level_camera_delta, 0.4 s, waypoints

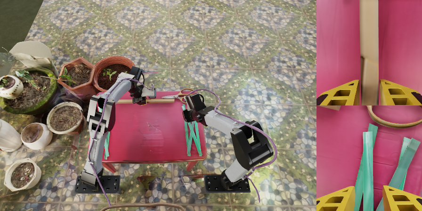R 158 939 443, -14 88 45, 96 2 27, 25. L -88 965 544, 38 93 1, 2 1 -100, 17. Camera 995, -1 88 47, 100 1 0

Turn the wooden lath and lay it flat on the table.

R497515504502502500500 L501510499498502497483
